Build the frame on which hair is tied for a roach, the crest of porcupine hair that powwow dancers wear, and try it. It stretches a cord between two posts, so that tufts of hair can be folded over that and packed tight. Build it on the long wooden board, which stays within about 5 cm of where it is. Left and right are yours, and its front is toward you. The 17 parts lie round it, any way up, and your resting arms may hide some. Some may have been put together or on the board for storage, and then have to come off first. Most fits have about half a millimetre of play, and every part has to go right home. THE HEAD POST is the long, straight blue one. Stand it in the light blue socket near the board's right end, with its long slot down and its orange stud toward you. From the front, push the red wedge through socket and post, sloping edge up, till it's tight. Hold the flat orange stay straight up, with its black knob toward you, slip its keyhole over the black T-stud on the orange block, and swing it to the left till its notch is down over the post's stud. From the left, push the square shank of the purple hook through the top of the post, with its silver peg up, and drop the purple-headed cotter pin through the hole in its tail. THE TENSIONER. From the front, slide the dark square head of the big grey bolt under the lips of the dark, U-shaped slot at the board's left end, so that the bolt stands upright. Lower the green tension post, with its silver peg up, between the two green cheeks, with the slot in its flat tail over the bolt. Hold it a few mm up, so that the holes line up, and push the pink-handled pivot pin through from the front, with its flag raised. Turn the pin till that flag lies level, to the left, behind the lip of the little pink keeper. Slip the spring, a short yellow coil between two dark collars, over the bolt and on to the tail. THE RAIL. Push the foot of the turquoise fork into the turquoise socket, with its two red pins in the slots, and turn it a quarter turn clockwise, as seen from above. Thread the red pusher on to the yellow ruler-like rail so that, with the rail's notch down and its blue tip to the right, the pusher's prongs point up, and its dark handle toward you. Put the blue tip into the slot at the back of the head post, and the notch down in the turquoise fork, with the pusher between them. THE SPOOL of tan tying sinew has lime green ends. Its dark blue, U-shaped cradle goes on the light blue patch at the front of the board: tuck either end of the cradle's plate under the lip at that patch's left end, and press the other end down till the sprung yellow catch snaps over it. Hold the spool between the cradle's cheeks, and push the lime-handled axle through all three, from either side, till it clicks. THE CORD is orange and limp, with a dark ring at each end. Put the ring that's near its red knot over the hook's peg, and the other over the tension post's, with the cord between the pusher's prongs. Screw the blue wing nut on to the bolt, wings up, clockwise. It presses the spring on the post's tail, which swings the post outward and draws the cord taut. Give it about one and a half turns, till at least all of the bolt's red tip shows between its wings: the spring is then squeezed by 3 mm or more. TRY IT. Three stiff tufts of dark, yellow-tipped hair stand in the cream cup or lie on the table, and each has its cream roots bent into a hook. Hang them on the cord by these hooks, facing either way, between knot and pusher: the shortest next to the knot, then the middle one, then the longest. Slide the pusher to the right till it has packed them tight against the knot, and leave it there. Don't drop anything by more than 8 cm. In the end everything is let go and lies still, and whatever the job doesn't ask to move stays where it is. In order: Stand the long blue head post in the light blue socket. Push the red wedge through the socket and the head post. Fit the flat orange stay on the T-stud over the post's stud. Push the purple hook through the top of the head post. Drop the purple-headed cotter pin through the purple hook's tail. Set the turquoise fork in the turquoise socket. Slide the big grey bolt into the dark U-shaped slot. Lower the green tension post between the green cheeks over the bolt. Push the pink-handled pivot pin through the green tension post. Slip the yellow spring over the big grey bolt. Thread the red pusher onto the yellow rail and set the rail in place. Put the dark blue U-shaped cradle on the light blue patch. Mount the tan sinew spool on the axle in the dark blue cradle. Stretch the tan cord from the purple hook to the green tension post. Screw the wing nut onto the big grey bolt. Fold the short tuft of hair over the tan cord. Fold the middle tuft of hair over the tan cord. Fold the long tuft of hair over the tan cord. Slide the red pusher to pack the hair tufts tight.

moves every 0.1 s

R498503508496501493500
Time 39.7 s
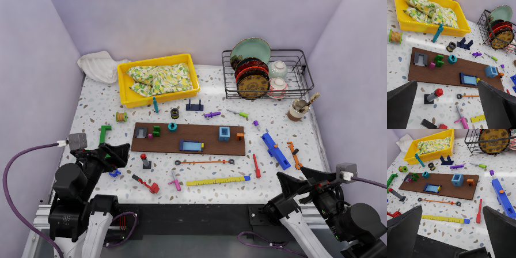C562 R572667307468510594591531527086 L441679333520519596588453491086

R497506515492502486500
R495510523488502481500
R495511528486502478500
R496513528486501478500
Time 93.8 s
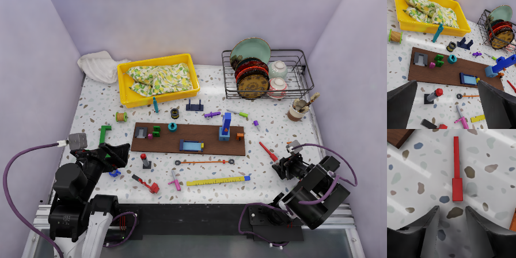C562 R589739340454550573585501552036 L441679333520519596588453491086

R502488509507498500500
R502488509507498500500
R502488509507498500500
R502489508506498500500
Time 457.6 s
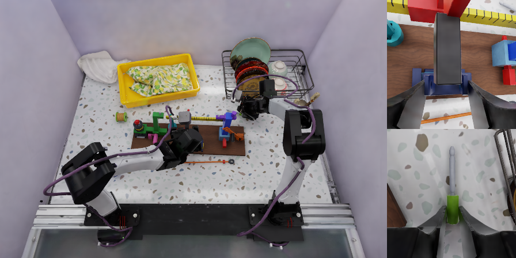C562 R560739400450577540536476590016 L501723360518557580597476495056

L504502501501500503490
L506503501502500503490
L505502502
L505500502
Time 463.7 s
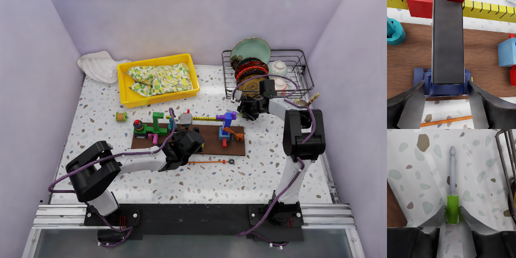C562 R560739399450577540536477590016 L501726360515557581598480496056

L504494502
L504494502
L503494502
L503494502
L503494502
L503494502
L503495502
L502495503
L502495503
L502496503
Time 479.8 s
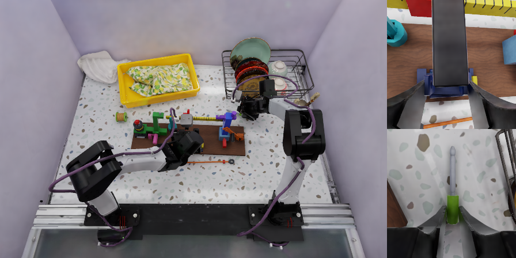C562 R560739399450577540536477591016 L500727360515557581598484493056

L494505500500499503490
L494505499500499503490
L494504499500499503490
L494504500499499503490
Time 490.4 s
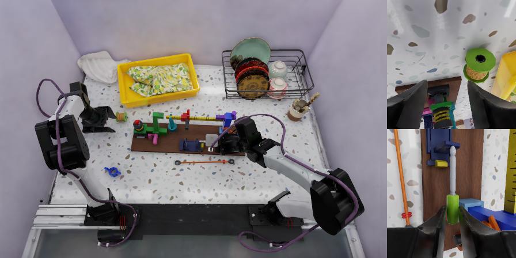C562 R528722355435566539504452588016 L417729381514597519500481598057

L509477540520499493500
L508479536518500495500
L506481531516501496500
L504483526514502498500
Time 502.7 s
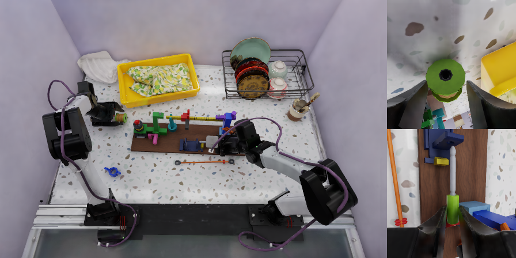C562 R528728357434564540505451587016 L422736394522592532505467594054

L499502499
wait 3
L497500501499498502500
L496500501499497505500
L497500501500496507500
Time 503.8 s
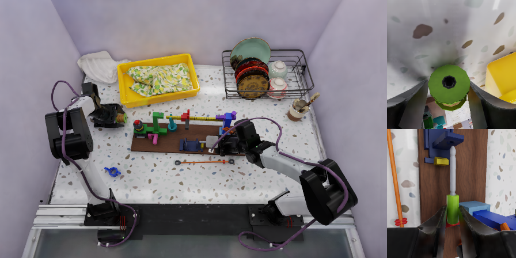C562 R528728357434564540505451587016 L423739393516594529504470595054

L499489502503499504500
L499489502503499503500
L499489502503499503500
L499489501503499503500
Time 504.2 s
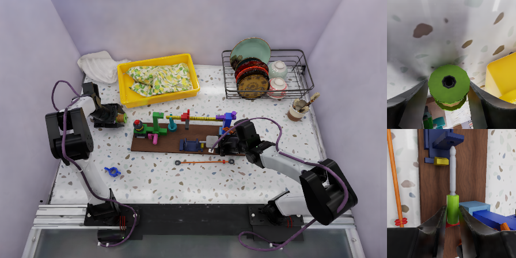C562 R528728357434564540505451587016 L423739393514594530504470595054

L499489502503500503500
L499490502502500502500
L498490503
L498492502
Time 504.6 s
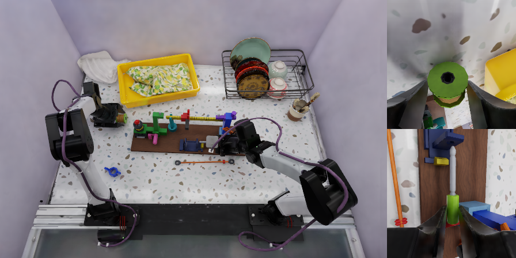C562 R528728357434564540505451587016 L423738393513594531504468595054

L499494502
L499496501
L499497501
L499498501
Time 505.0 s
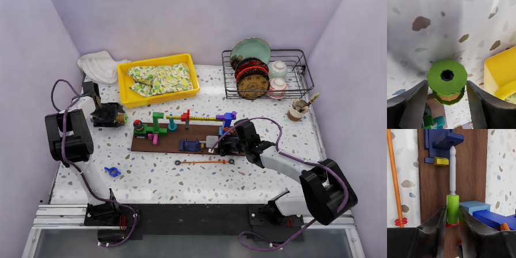C562 R528728357434564540505451587016 L423737393512594531504468595054

L500498502
L500497503
L500497503
L499498503
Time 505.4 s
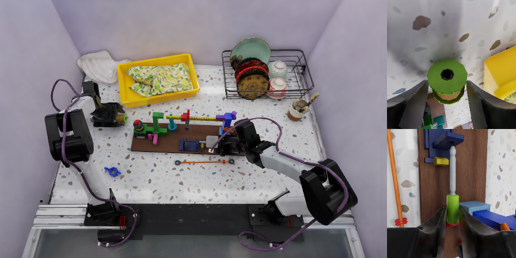C562 R528728357434564540505451587016 L423737393512594531504468595054

L500499502
hold
hold
L500500501501500500468
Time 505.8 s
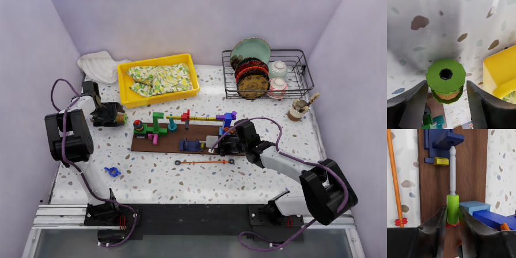C562 R528728357434564540505451587016 L423737393512594531504468595049

L500500501501500500468
L500500501501500500477
L500500501500500500486
L500501501500500500486
L500501501500500500486
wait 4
L498491493498500500490
L496481485497499500490
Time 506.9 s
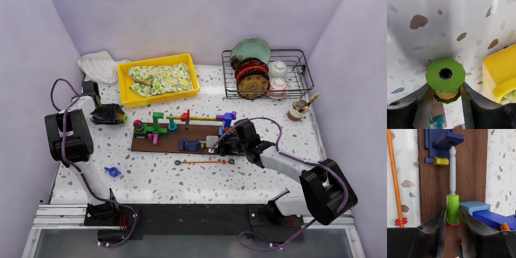C562 R528728357434564540505451587016 L423736393513594531504468595037

L495468478497497502490
L495457472499495504490
L495449462502494509490
L496451450503493512490
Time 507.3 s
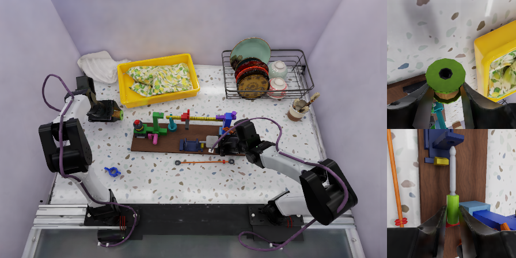C562 R528728357434564540505451587016 L422721389507593537504463593037

L503460438503496515490
L509469433503499517490
L517480441504503518490
L519488449504505518490
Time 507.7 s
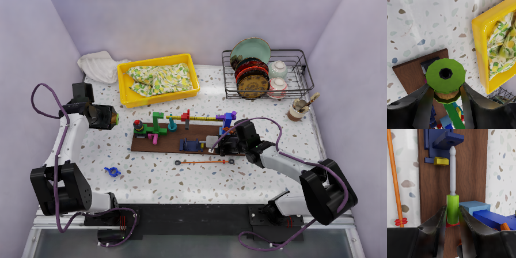C562 R528728357434564540505451587016 L426705373493587549511452587037

L513499462502503515490
L515505467503503513490
L519508470506502512490
L518510474506502510490
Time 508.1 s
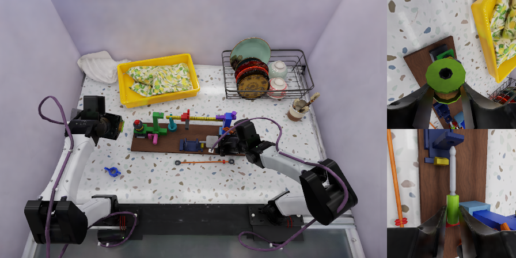C562 R528728357434564540505451587016 L432702364488582556522448582037

L524506480510501506490
L525506487512499503490
L528511488512499501490
L534513489513499497490
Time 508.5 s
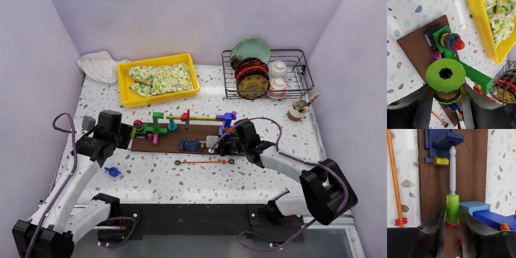C562 R528728357434564540505451587016 L446701355492573568531437571037

L532511493514497493490
L530511496514495492490
L532510498513496489490
L534510500514496487490
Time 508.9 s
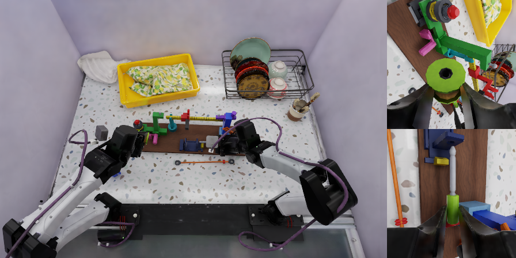C562 R528728357434564540505451587016 L458702351502564577528426561037

L530509502512495488490
L533508502513496486490
L535506503513496484490
L531508504512496486490
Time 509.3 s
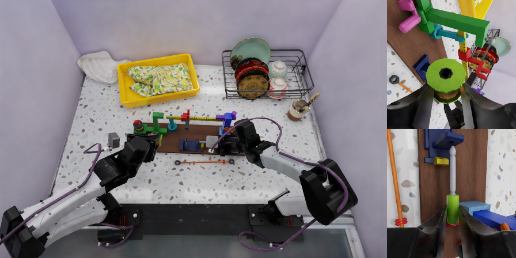C562 R528728357434564540505451587016 L469703349512556582519417553037

L534508505511497485490
L536505507512497485490
L532506506511498486490
L533507507511499488490
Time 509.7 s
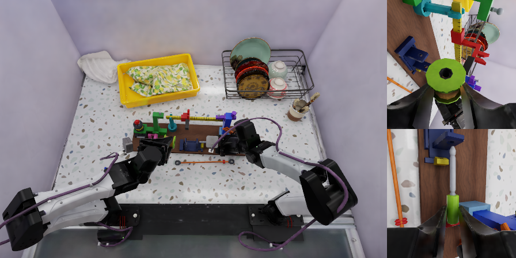C562 R528728357434564540505451587016 L483705348523546586509411545037

L531506509512499489490
L529504512513499491490
L526507513512499494490
L517507514511498497490
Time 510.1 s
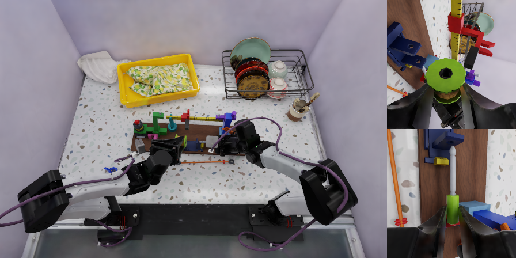C562 R528728357434564540505451587016 L493708351527537589503407538037

L512506515511497499490
L506508513509496501490
L502512512507496502490
L500514511505494503490
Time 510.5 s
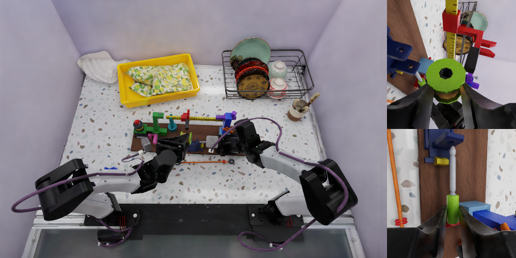C562 R528728357434564540505451587016 L497709354527531591500405532037

L500515512503493503490
L501516512502492503490
L503513512502492502490
L505506512502493500490
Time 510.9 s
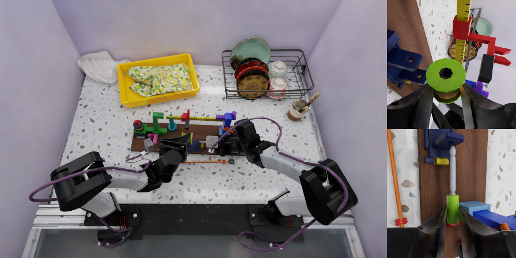C562 R528728357434564540505451587016 L498715357521532593503405532037

L503502509503494499490
L502502507502495500490
L502504506502495500490
L504507507501496501490
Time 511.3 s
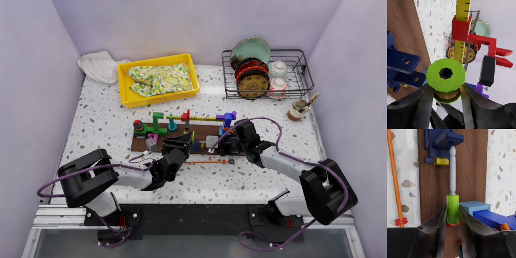C562 R528728357434564540505451587016 L500715359519530593502405531037

L504508507501496501490
L503508506500496501490
L501505504501496501490
L499503503501497500490
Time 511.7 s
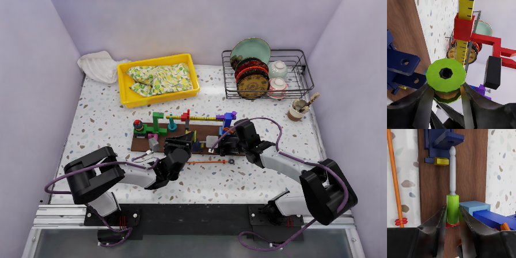C562 R528728357434564540505451587016 L502716360518531594501405531037

L497504502501497501490
L496505502500497501490
L497505502500497501490
L497505502
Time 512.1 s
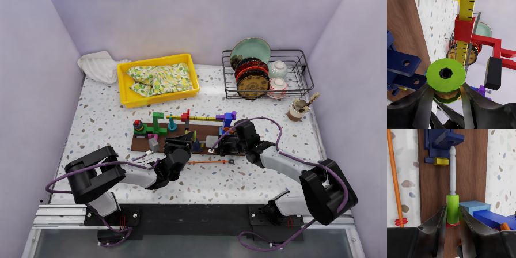C562 R528728357434564540505451587016 L501717360516531594501405531037

L498503501
hold
hold
hold
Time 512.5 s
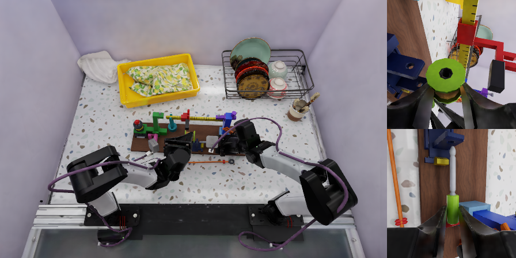C562 R528728357434564540505451587016 L500718360515531594502405531037

L501498500
hold
L501501499501500500490
L502503499
L501505498501500501490
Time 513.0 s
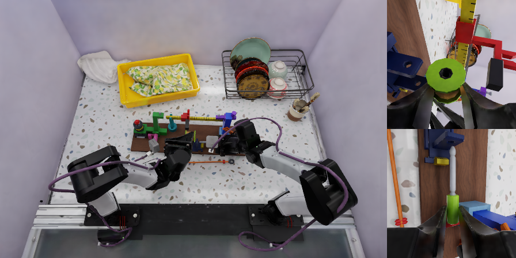C562 R528728357434564540505451587016 L501717360515530594501405530036

L500509498
L500508498501500502490
L500508498
L499509498
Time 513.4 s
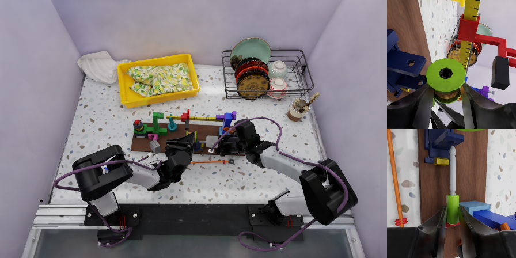C562 R528728357434564540505451587016 L502719360515529595500404529036

L499509498
L498509498
L498509498
L497509499499500502490
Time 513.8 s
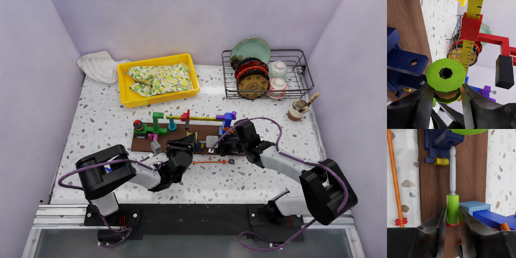C562 R528728357434564540505451587016 L503720360515528595500404529036

L496510499
L496511499499500501490
L495513499
L494513499
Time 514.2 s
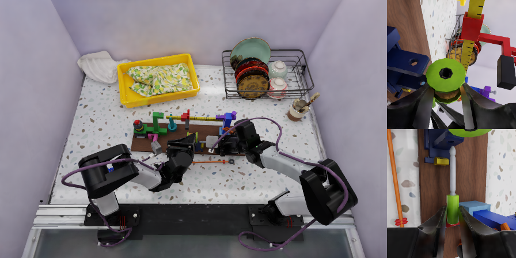C562 R528728357434564540505451587016 L503720360515527595498404528036

L494512498
L493512497498500503490
L493512497498500504490
L493512497498500504490
L493512497498500504490
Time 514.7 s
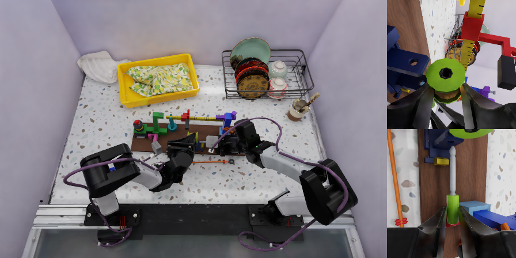C562 R528728357434564540505451587016 L503720360515527595497404527037

L493512497498500504490
L493512497498500504490
L494512497497500504490
L495512497497501504490
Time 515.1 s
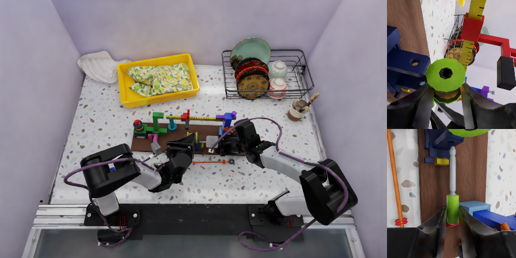C562 R528728357434564540505451587016 L503720360516526595496404527037

L496511497497501505490
L496511497498501505490
L497511497498501505490
L497510497498501505490
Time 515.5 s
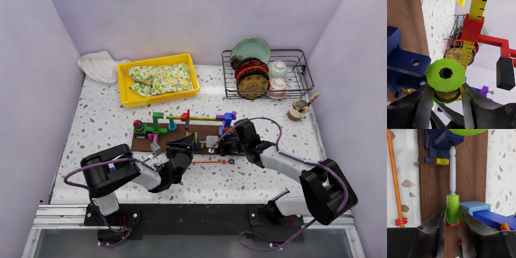C562 R528728357434564540505451587016 L502720360516526595495404527037

L498510498498501505490
L498509498498501505490
L498509498498501505490
L498509498498501505490
L499509498498501505490
L499509498498501505490
L498509498498501505490
L498509498498501505490
L498508498498501505490
L499508498498501504490
L499508498498501504490
L498507498498501506490
L497505499497501508490
L496505499497501508490
L496504499498501508490
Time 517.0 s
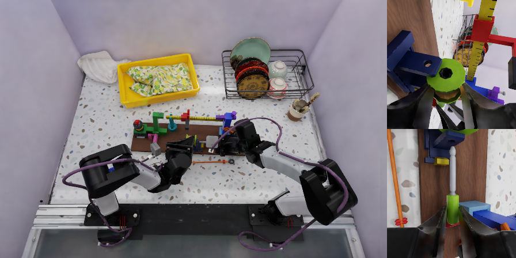C562 R528728357434564540505451587016 L502724359516531594504405531037

L498494502
L498490505503498498490
L498491504503498497490
L498492504503498497490
L499494503502499496490
L499497502502499496490
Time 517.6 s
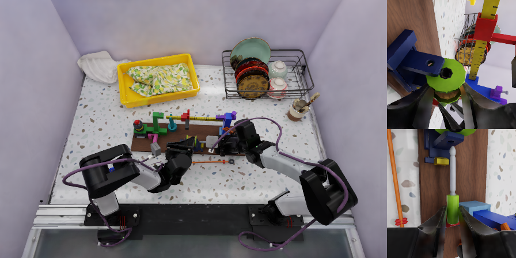C562 R528728357434564540505451587016 L502724358516532594504405531037

L499496502502499496490
L499496503502498497490
L499495503502498497490
L499494503502498497490
L499494503502498497490
L499494503502498497490
L499494503502498497490
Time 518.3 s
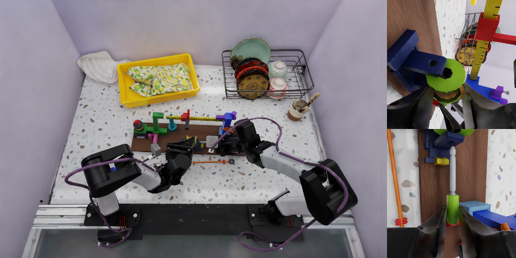C562 R528728357434564540505451587016 L502725358516531594504405531037

L499494502502498497490
L499494502502499497490
L499493502502499497490
L500493503502499497490
